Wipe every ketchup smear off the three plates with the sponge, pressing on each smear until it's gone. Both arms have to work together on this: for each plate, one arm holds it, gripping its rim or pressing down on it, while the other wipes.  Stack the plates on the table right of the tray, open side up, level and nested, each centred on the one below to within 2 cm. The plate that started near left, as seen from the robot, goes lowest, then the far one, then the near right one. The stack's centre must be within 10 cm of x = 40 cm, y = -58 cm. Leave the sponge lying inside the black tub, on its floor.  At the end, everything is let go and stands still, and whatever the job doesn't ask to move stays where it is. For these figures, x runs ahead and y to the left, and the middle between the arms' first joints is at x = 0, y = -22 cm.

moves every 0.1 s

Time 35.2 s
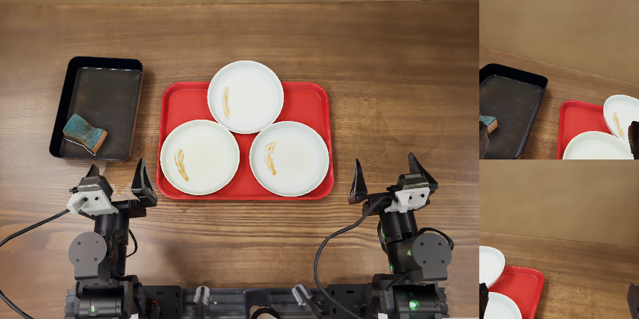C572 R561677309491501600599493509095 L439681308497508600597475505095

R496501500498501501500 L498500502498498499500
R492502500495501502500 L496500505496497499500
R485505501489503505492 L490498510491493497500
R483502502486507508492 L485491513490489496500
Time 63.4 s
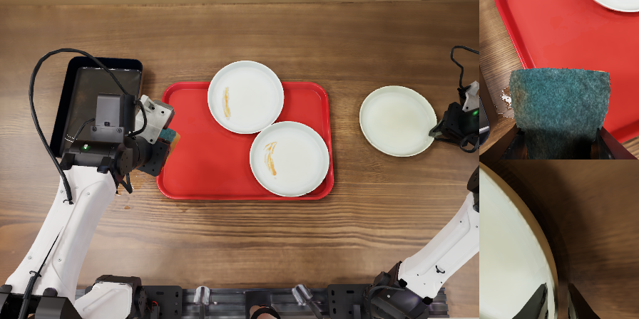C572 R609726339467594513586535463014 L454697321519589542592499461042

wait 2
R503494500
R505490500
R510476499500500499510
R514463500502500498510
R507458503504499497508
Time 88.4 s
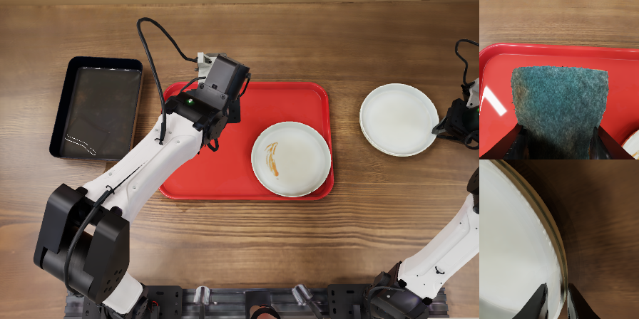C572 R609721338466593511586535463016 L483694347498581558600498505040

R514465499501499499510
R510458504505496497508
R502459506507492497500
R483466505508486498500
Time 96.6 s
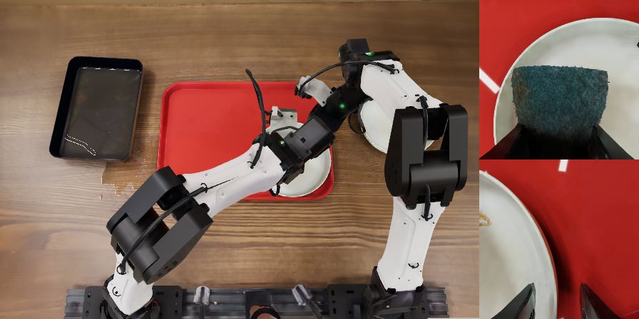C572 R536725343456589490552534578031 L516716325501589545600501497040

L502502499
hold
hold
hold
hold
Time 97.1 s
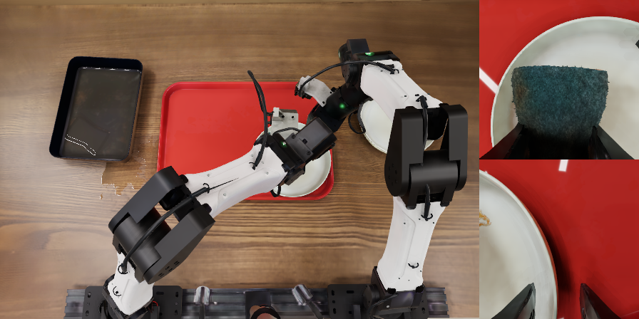C572 R536725343456589490552534578031 L516717325500589546600501497040

R500500499499500500470
R500500499499500500470
R500500500500500500490
R500499500
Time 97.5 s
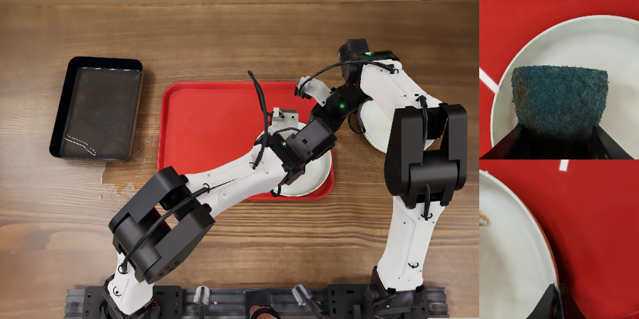C572 R536725343456589489552535578003 L516717325500589546600501497040

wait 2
L499503499
L499506499
L497512496
L494518494
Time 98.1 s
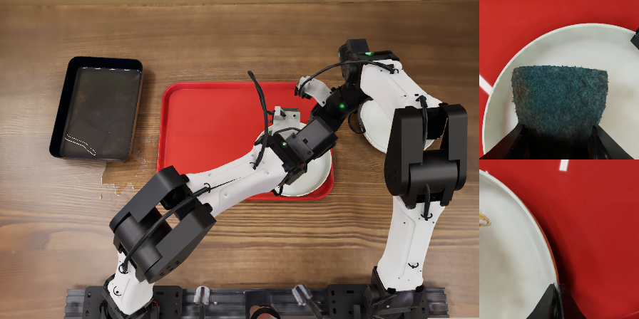C572 R536725343456589489552535578003 L518716326502588547600499497040

L491520491498500502490
L490522491497500503490
L491520492497500503490
L491519492497500503490
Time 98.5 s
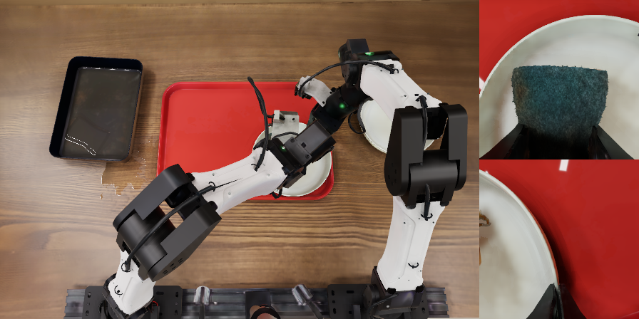C572 R536725343456589489552535578003 L518720326503588548600498497039

L491518492497500503490
L491515492497500503490
L491516492498500503490
L491516493498500503490
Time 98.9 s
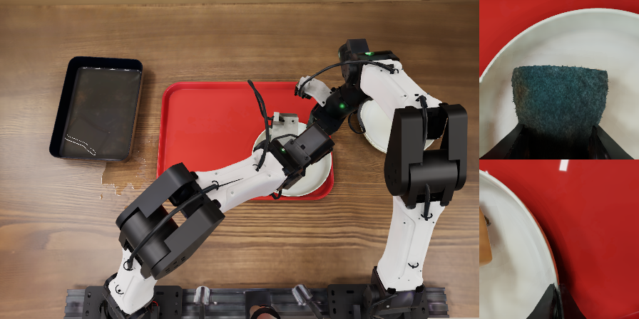C572 R536725343456589489552535578003 L518723326503588548600498497039

L491516492497500503490
L490513492497500503490
L491511493497500503490
L490511493497500503490
L491511493497500503490
L491510493497500503490
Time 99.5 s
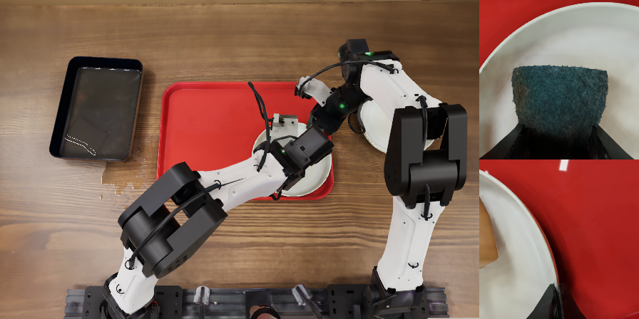C572 R536725343456589489552535578003 L518724326503588547600499497039

L491509493498500503490
L492509494498500503490
L492508494498500503490
L493507494498500502490
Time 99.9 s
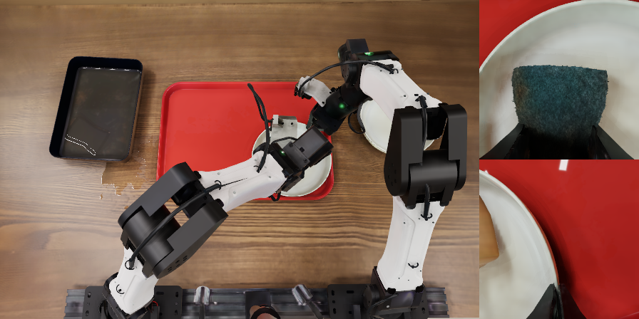C572 R536725343457589489552535578003 L518725326502588548600499497039

L493507495498500502490
L493506495497500502490
L493506495497500502490
L494506494497500502490
L498505493498500502490
L500504492
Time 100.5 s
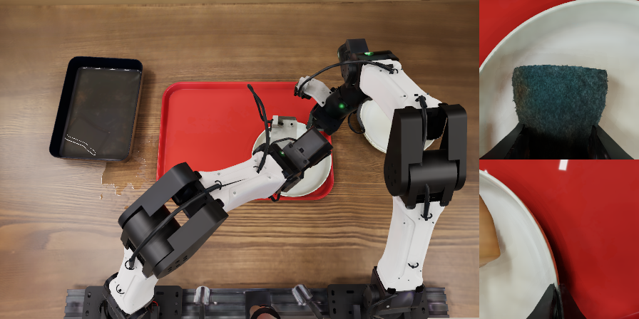C572 R536725343457590489552534578003 L518725325502588548600499497039

L505504491
L510503489
L515503488
L520502487497500499490
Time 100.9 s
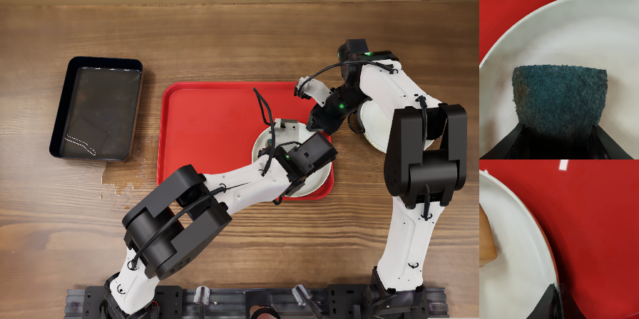C572 R535725343457589489551534579003 L518725324498587549600503499039

L524502489497501498490
L528502490497501496490
L529503492496502496490
L531503494496502496490
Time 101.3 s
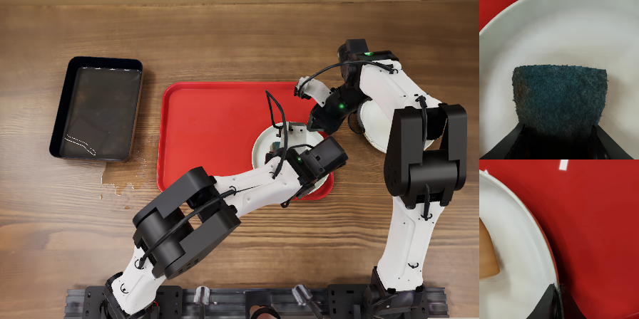C572 R535725343457589489551534579003 L521725322495587549600506499039

L530502496497502495490
L529501496497501495490
L523493496497501495490
L520485496497501495490
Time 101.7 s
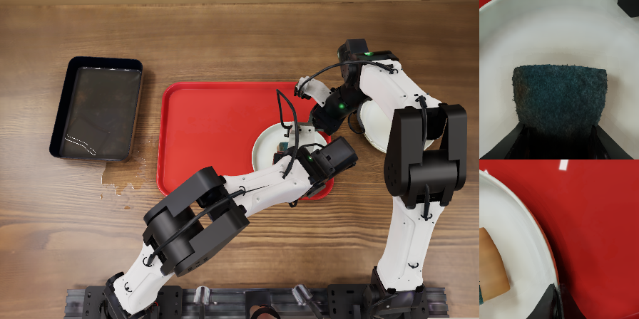C572 R535725343457589489551534579003 L524725322495587548600506499039

L516471496498502494490
L513458498499502494490
L513459501500501493490
R501497501 L512450496502501491490
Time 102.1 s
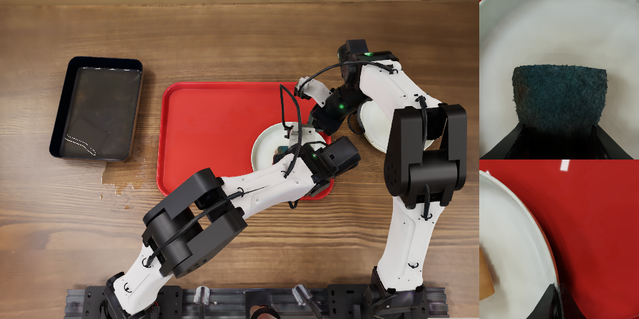C572 R535725342456589489551535578003 L523722319491590542599511498039

R501494501 L509443490504501490490
R501492501 L506437487505501489490
R501477501 L499434478505500490490
R501463502 L490436469503500492490
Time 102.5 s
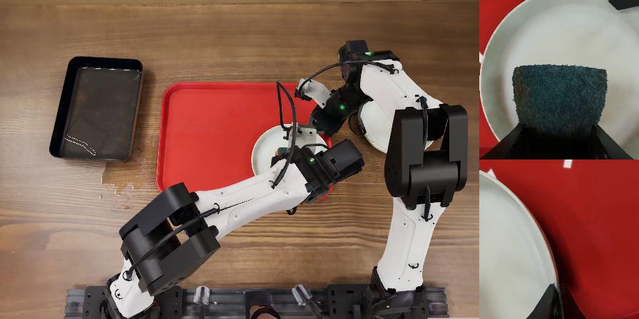C572 R535723340456589485552538577003 L521709312494590543600508496039

R500458508503500500498 L491446473503499493490
R499459516507500500498 L496454482504499492490
R499472514506500500498 L500468493504498493490
R500483511505500500498 L501478498503499494490
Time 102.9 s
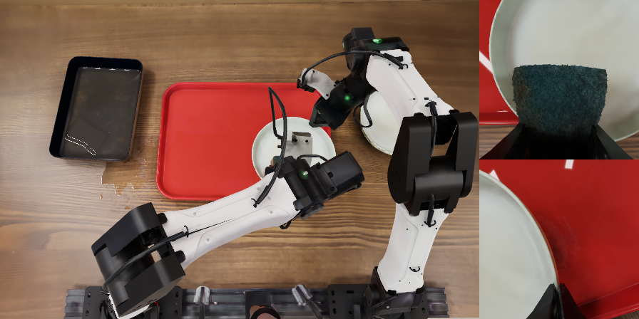C572 R535714340456589486551538577003 L519700306496590543600506496039

R500490509504500500498 L502481501504499495490
R500491508503500500498 L503481502504500495490
R500491508503500500498 L504479503504500494490
R500491508504500500498 L504479503504500494490
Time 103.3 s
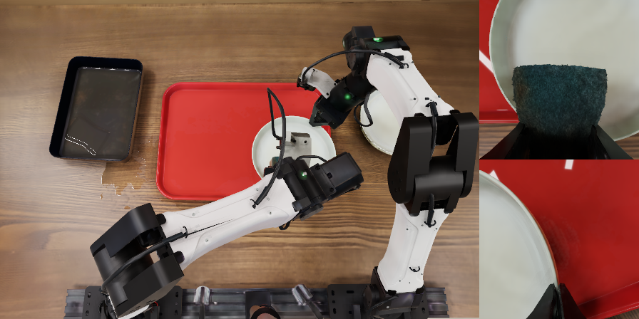C572 R535713341456589487551537577003 L518700305497590543600505497039

R500493507503500500498 L504481503503500495490
R501495505 L504488502503500497490
R501497504 L504494502
L503496502
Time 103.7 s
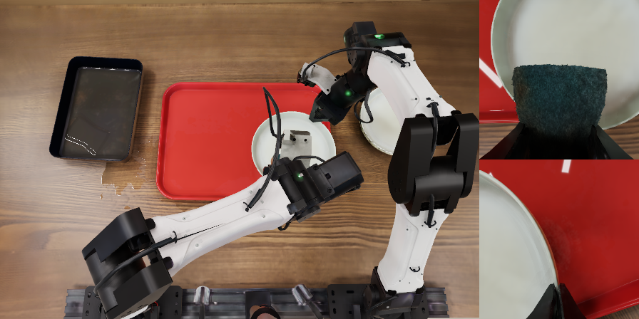C572 R535711343456589489551535578003 L518697305499589545600503497039

L503496502
L503496502
L503496502
L502497502
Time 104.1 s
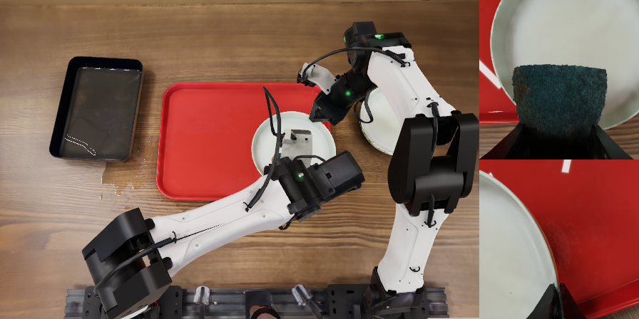C572 R535711343456589489551535578003 L519696306500589546600502497039

hold
hold
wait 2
R505500500500502499498 L493501503
R509500499500505499498 L485502507
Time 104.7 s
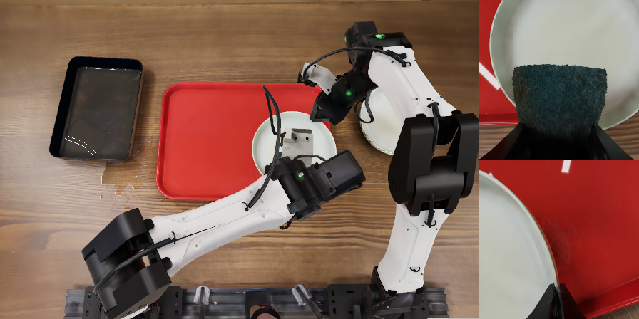C572 R536711343456589489552535578003 L520695306501588547600500497039

R516500499500510499498 L472504510
R522501496499514499498 L458510513498501503490
R522504495498515499498 L457513512497502504490
R522506494497516500498 L458515510496503504490
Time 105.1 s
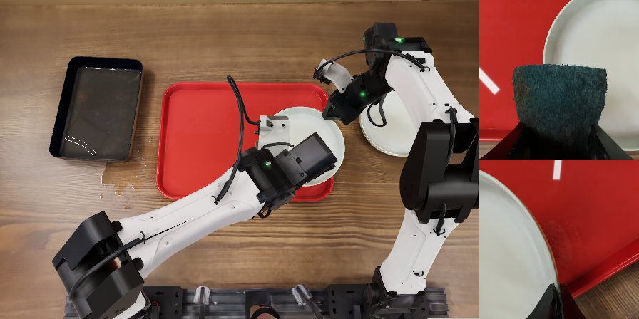C572 R542709343455589496560534572003 L510694312501587550600498501039

R521507494497516500498 L459516509495505504490
R522506494497517500498 L457517509495505504490
R523505494497517500498 L457517509495505504490
R523505494497518500498 L457517508494506504490
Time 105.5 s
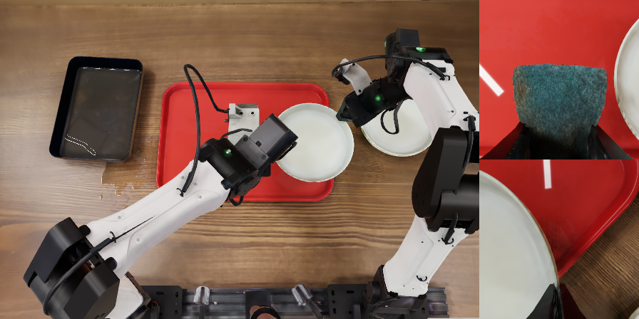C572 R551710343455589505573534559003 L495695319500587550600498502039

R523506494497518500498 L458517508494506503490
R522506493497518500498 L459517508494507503490
R522506493497518501498 L460518507494507502490
R523506493496518501498 L461518507494507502490
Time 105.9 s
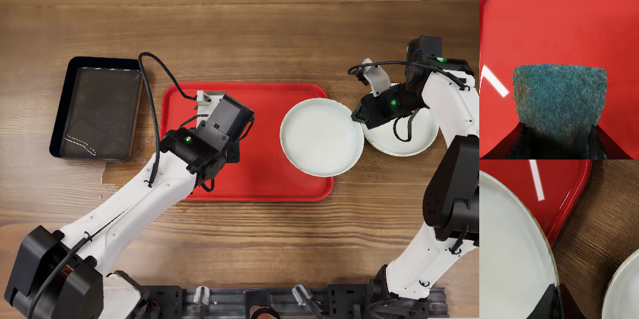C572 R559709343457589513583534545003 L481696326499587550600499503039

R523507494496518501498 L461518506494507502490
R523507494497518500498 L463518506494508502490
R522507494497517500498 L463518506494508501490
R523507493497518500498 L464518506495508500490
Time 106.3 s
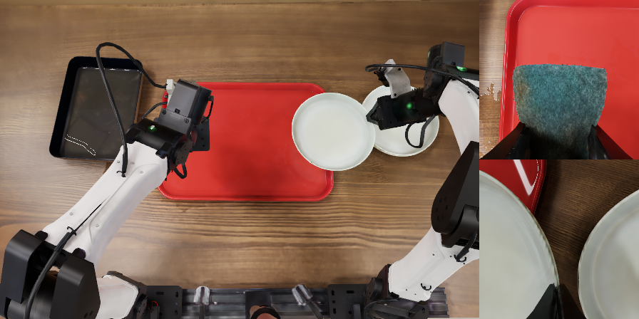C572 R567709343459589520589534529003 L467697332498587550600500504039

R523507494497518500498 L464518506495508500490
R523508493497518500498 L465518506494508500490
R523508494497518500498 L466519507494508500490
R524508493496518500498 L468520508494508499490
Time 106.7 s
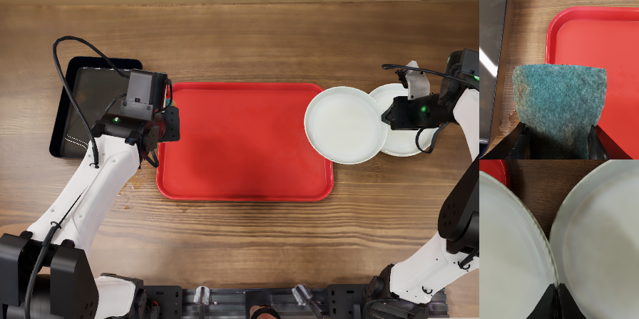C572 R576709343463589528593534513003 L452698337496587550600502504039

R524508494496518501498 L469521511494508499490
R524508494497518501498 L469520513495508498490
R524508494497518500498 L469515517497508498490
R523508493497518500498 L469514517497508498490
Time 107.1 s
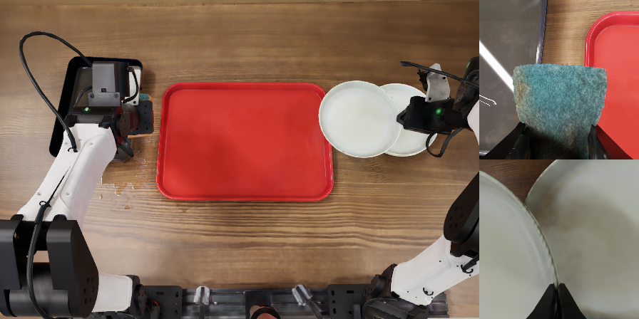C572 R584709342468589533594535496003 L438701342496588548600502504039

R523507494497519500498 L470515517497508498490
R524508493497519500498 L470516518497508497490
R524508493497519501498 L470516517497507497490
R526509493497518501498 L470520517497507497490
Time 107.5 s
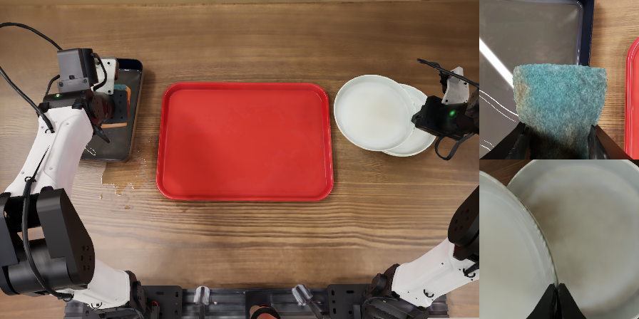C572 R593709342475589539591535479003 L425702348496588547600503503039

R528510494497517501498 L471524516498507497490
R524510494497514500498 L478525513498507496490
R527512495497510500498 L481531511497507496490
R529514496497507500498 L484534511498507496490
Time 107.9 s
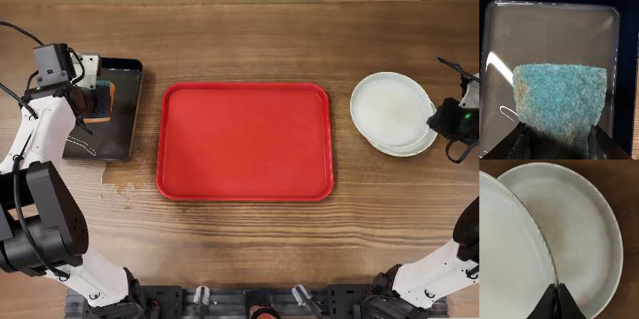C572 R600709341479589541588535468003 L416707352496588547600503502039

R526514498498504500498 L490532508498506496490
R520519500497502500498 L495533503497505496490
R514522500 L499530503498505496490
R512523500 L500530502498505496490
